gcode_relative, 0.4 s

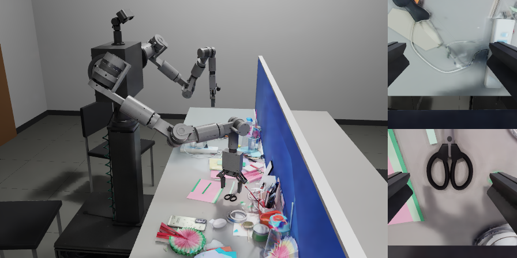R 535 -254 51, 0 1 -100, 91 -41 -1, 74. L 409 469 269, 4 -1 -100, 1 -100 1, 74. Camera 504 -1778 917, -9 93 -34, 100 10 0

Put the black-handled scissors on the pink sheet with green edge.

T1 G91 G1 X-1.7 Y-0.1 Z-34.5 A0.0 B0.0 C0.0 S74.2
